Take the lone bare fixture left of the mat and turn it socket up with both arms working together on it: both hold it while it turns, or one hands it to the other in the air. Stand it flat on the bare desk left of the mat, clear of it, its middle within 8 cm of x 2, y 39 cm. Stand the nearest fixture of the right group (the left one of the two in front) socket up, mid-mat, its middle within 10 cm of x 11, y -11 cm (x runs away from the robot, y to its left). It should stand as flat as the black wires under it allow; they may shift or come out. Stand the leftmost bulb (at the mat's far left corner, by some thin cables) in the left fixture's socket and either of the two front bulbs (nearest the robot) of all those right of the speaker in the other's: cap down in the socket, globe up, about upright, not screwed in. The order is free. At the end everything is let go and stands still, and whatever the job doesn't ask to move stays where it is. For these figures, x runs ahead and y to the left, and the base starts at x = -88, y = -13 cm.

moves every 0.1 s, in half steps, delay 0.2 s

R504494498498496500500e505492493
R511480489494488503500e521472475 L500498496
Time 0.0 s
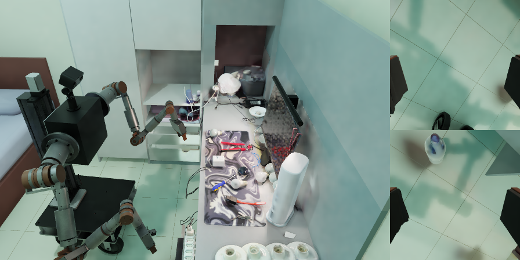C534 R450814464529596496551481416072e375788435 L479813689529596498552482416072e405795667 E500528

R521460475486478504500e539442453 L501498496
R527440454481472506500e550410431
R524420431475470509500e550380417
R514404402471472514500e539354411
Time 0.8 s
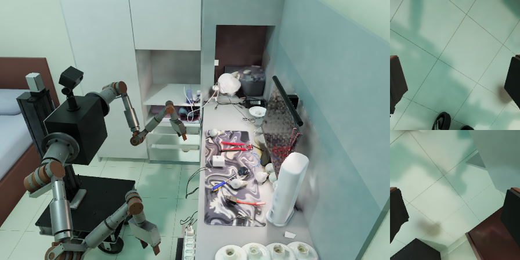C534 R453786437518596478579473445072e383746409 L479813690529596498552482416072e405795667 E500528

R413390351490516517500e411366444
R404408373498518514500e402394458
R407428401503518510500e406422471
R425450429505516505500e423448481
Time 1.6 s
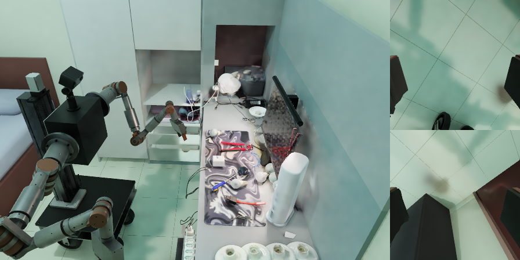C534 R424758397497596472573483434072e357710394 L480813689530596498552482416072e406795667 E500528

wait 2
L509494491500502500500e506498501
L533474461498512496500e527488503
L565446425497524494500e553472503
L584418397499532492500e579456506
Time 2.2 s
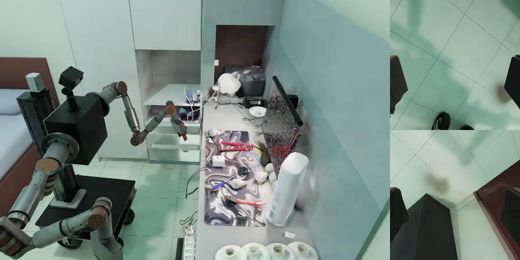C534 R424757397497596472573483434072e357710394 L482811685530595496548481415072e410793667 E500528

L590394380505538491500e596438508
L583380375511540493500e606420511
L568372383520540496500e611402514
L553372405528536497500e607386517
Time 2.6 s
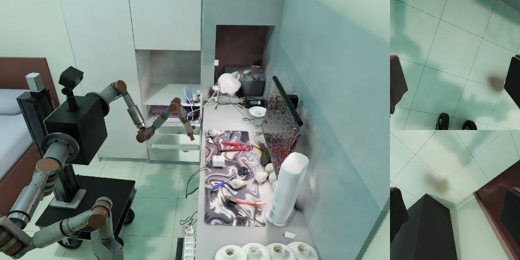C534 R425757397497596472573483434072e357710394 L500791661533594490523482405072e427781669 E500528

L540378435534528498500e599374518
L528386464538516501500e585368520
L521394493542506501500e571366521
L517404520542498499500e555374523
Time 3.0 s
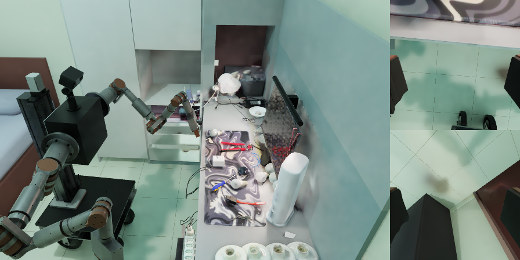C534 R425757397497596472573483434072e357710394 L508767645531595506503505400072e446757673 E500528

L513414537536492500500e541386523
L509428541530490500500e527404519
L507444537522490499500e516428514
L503466524512492499500e509458509
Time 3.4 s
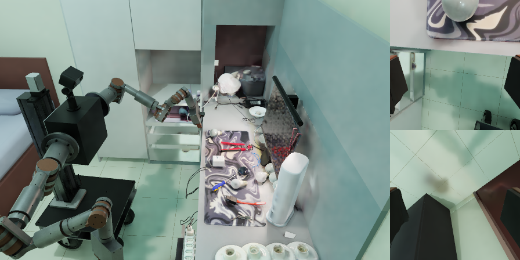C534 R425757397497596472573483434072e357710394 L510749651529590532507531405072e456735676 E500528

L501486510506496499500e502484504
hold
hold
hold
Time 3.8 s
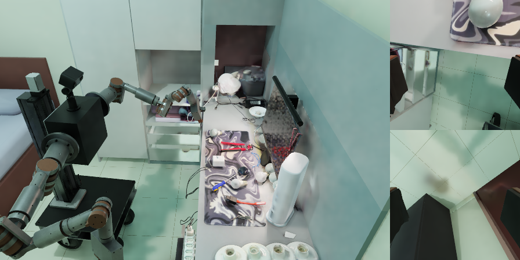C534 R425757397497596472573483434072e357710394 L511745654528588538510537408072e458728678 E500528

hold
B505502501
B509504502
B513506502
B516508503
B517509503
B518509504
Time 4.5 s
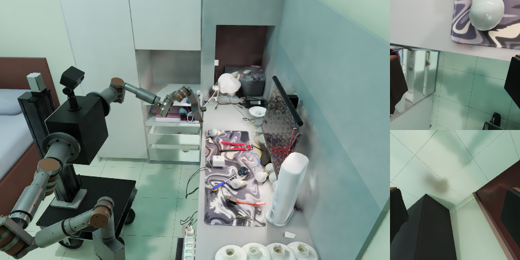C534 R427757398497596472573483434072e360710395 L513745655528588538510537408072e460727679 E500528

B518509504
B518509504
B518509504
B518509504
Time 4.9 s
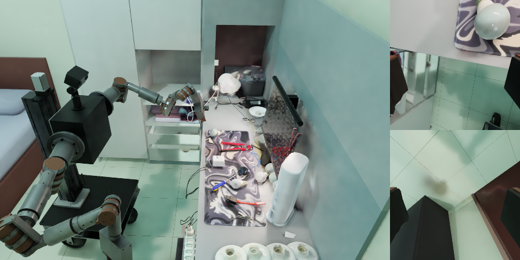C534 R433757400497596472574483435072e366710396 L517745658528588539511537408072e464727681 E500528

B518509504
B518509504
B518509504
B517509504
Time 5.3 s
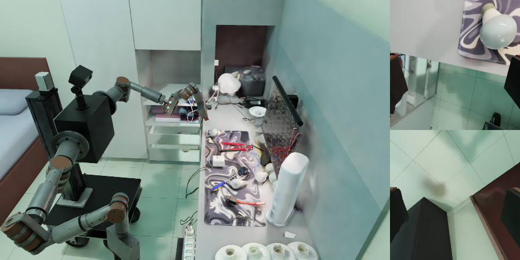C534 R440757403497596472574483435072e372710398 L522745661527588539512537408072e468727684 E500528

B517509503
B517509503
B518509504
B518509504
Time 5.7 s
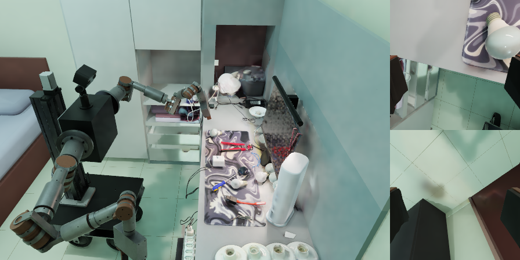C534 R445757405498596472575483436072e378710400 L526745664527588539512537408072e472727687 E500528

B518509504
B518509504
B518509504
B518509504
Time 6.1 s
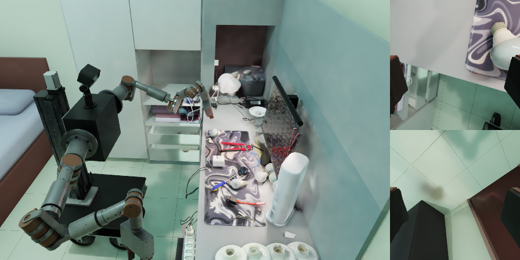C534 R451757408498596472575483436072e384710402 L530745667527588539513537408072e476727689 E500528

B518509503
B517509503
B517508504
B517508504
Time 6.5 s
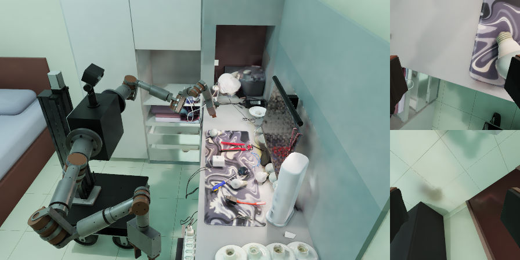C534 R457757410498596472576483437072e390710404 L534745670527588539514537408072e480727692 E500528

B518508504
B518509504
B518509504
B518509504
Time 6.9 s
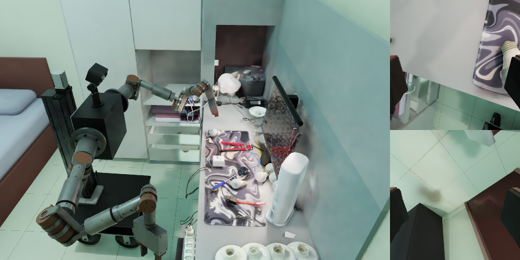C534 R463757413498596472576483437072e396710406 L538745673526588539514537408072e484727695 E500528

B518509504
B518509504
B518509504
B517509504
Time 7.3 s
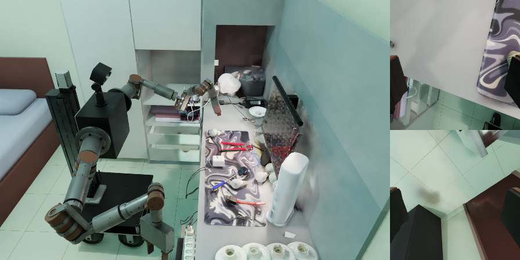C534 R469757415498596472577483438072e402710409 L542745676526588540515537408072e488727697 E500528

B517509504
B517509503
B518509503
B518509503
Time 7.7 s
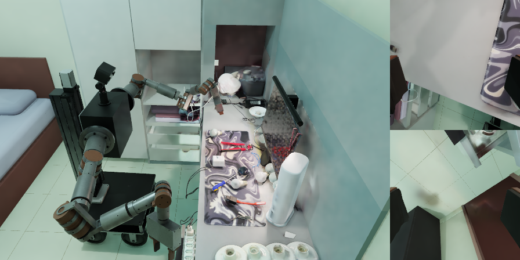C534 R475757418499596472577483438072e408710411 L546745679526588540515537408072e492727700 E500528

B518509504
B518509504
B518509504
B518509504
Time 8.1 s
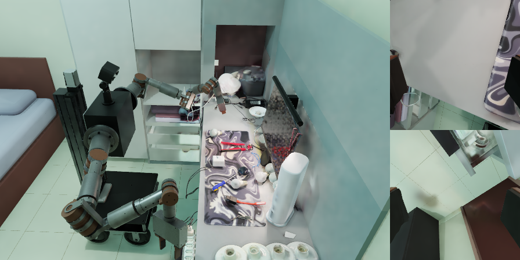C534 R481757421499596472577483439072e414710413 L551745682526588540516537408072e496727703 E500528

B518508504
B518508504
B517508504
B517509504
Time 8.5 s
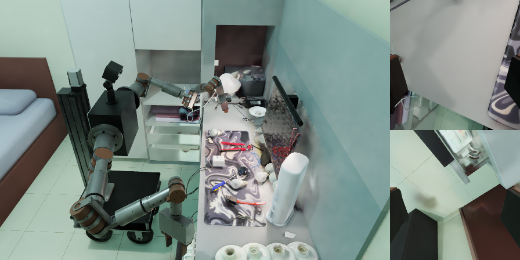C534 R487757423499596472578483439072e420710415 L555745685525588540517537409072e500727706 E500528

B517509503
B518509504
B518509504
B518509504
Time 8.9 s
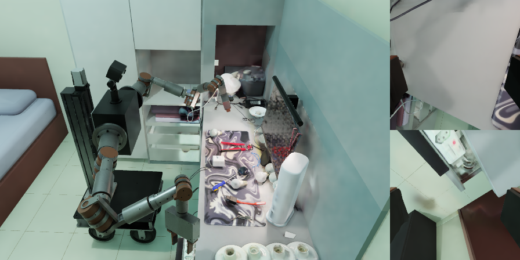C534 R493757426499596472578483440072e426710417 L559745688525588540517537409072e504727708 E500528

B518509504
B518509504
B518509503
B518509503
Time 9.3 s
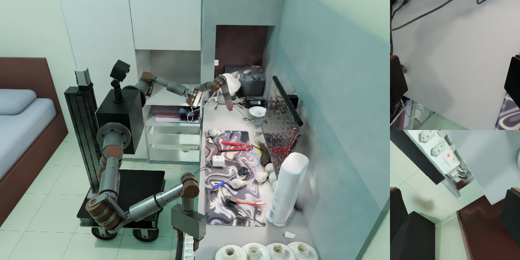C534 R499757429499596472579483440072e432710420 L563745692525588541518537409072e508727711 E500528

B518509504
B518509504
B517509504
B517509504
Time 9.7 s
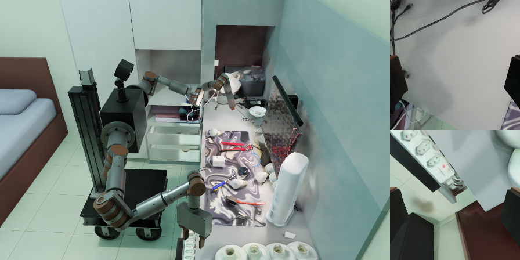C534 R504757432500596472579483441072e437710422 L567745695524588541519537409072e512727714 E500528

B517508504
B518508504
B518508504
B518509504
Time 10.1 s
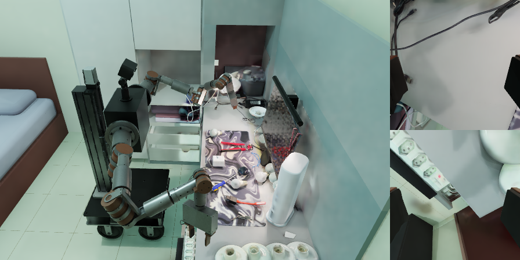C534 R510757435500596472579483442072e443710425 L571745698524588541519537409072e516727717 E500528

B518509504
B518509503
B518509503
B518509504
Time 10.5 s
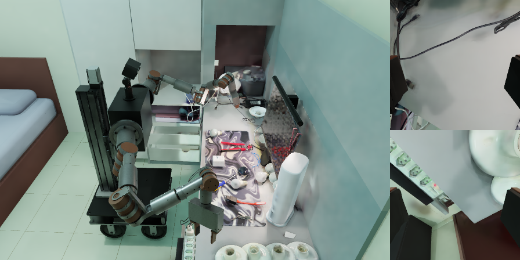C534 R516757437500596472580483442072e449710427 L575745702524588541520537409072e520727720 E500528

B518509504
B518509504
B517509504
B517509504
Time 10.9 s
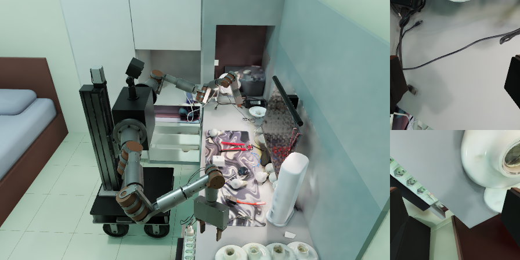C534 R522757440500596472580483443072e455710429 L579745705524588541520537409072e523727723 E500528

B517509503
B518508504
B518508504
B518508504
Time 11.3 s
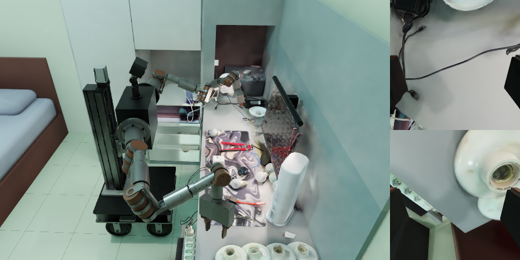C534 R527757443500596472581483443072e461710432 L582745708523588541521537409072e527727726 E500528

B518509504
B518509504
B518509504
B518509503
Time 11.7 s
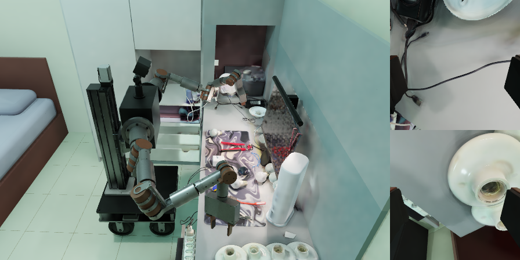C534 R533757446501596472581483444072e467710434 L586745712523588541522537410072e531727729 E500528

B518509503
B518509504
B518509504
B518509504
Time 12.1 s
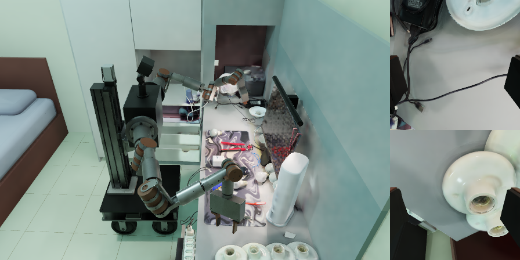C534 R539757449501596472581483444072e472710437 L590745715523588542522537410072e535727732 E500528

B517509504
B517508504
B517508504
B518508503
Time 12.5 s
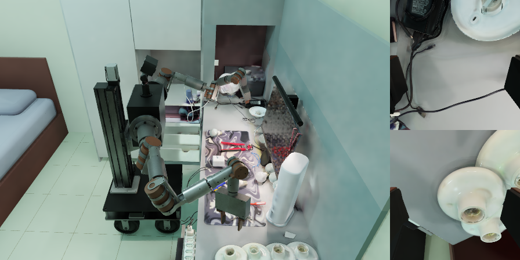C534 R545757453501596472582483445072e478710440 L594745719522588542523537410072e539727735 E500528

B518509503
B518509504
B518509504
B518509504
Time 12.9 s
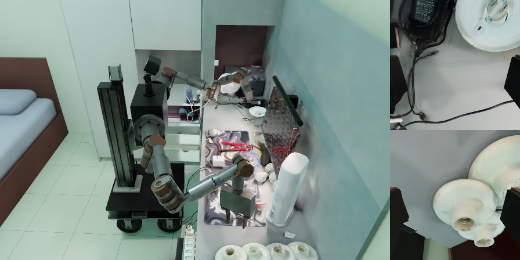C534 R550757456501596472582483445072e484710442 L598745722522588542524537410072e542727738 E500528

B518509504
B518509504
B513506503
B509504502
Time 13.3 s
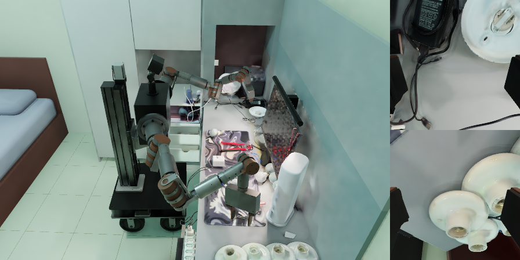C534 R556757459501596472582483446072e489710445 L602745726522588542524537410072e546727741 E500528

hold
hold
hold
hold
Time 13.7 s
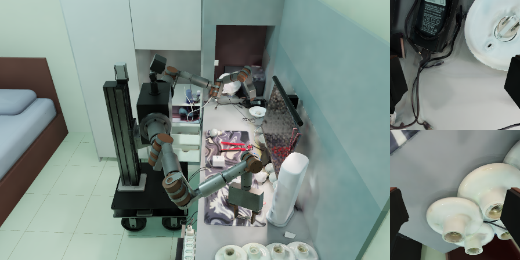C534 R558757460501596472583483446072e492709446 L603745727522588542524537410072e547727743 E500528

R496494492500502500500e494498498
R487480470500510496500e472490493
R472466441502518490500e442484484
R455462420506526486500e417486481
R443466414511530482500e403498480
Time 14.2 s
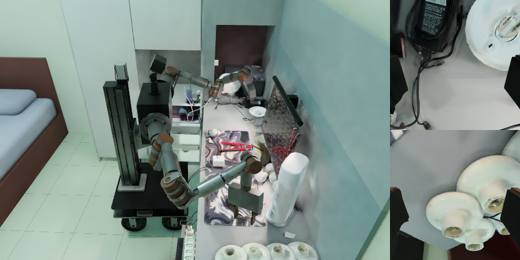C534 R556754455502596473579482441072e486709445 L603745728522588542525537410072e547727743 E500528

R437480418513530482500e401512484
R437496430515526485500e410524489
R448506448514522489500e428528493
R467508471510514492500e456522496
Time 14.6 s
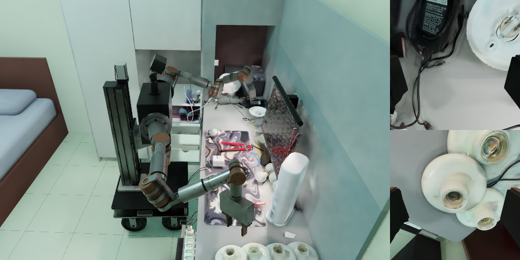C534 R544750438508598480563480425072e470709442 L603745728522588542525537410072e547727743 E500528

R488504490504504496500e482510499
hold
hold
hold
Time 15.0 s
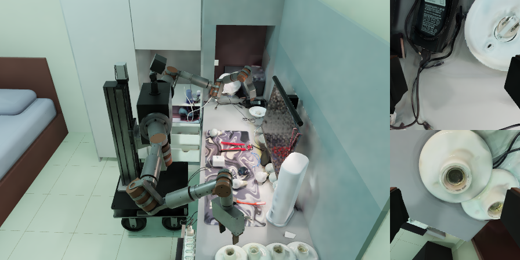C534 R539751433510598484557481420072e461712441 L603745727522588542524537410072e548727743 E500528

hold
R502514496e498502500
R510550490e490504500
R513588484e482506501
R507608480e478506501
R499600480e480506501
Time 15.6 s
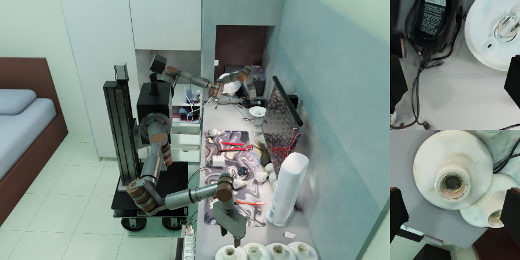C534 R541761432511598484557480420072e460713441 L603745727522588542525537410072e548727743 E500528

R494568488e486504502
R494528496e494502500
R498506498
hold
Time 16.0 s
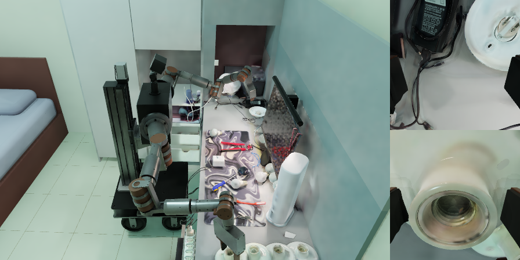C534 R541775429511598484557481420072e457713441 L603745727522588542525537410072e548727743 E500528

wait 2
R500500500500502500493
R500500500500502500493
R500500500500500500486
R500500500500500500486
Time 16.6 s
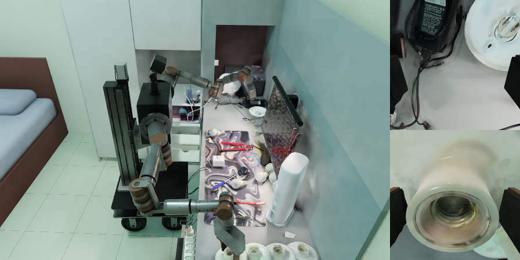C534 R541775429510598484557481420067e457713441 L603745727522588542525537410072e548727743 E500528

R500500500500500500486
R500500500500500500486
R500500500500500500493
R500500500500500500493
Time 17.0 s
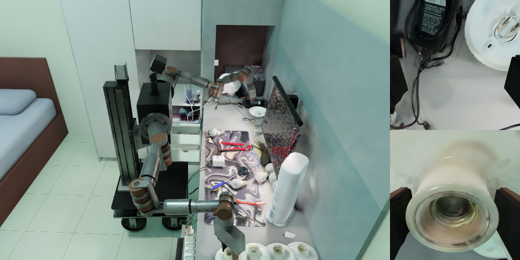C534 R541775429510598484557481420057e457713441 L603745727522588542525537410072e548727743 E500528

R500500500500500500493
hold
hold
hold
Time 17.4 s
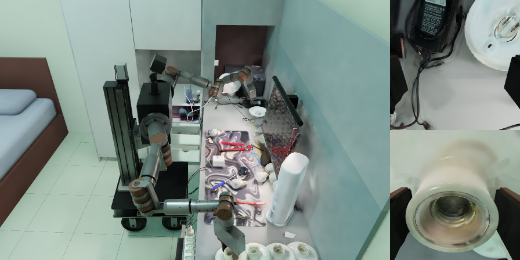C534 R541775429510598484557481420057e457713441 L603745727522588542525537410072e548727743 E500528

R496496510502504500490e496498500
R487482530504512498490e488494502
R474466551504520496490e480486501
R462456561502524498490e474480503
R456454559500526500490e476476503
